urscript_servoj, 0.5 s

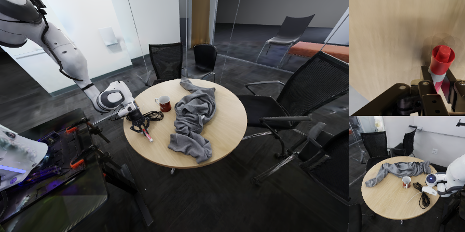R joints 53 71 -31 -124 15 169 111, 423 -32 17, -3 -55 -84, 100 -2 -3, 17. Camera 341 -501 589, 39 57 -72, 76 -64 -10
servoj([0.9333, 1.2415, -0.5385, -2.1729, 0.2605, 2.9411, 1.9306])
rq_move(207)

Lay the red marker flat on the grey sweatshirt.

servoj([0.9486, 1.2516, -0.5464, -2.1615, 0.2636, 2.9626, 1.9301])
rq_move(255)
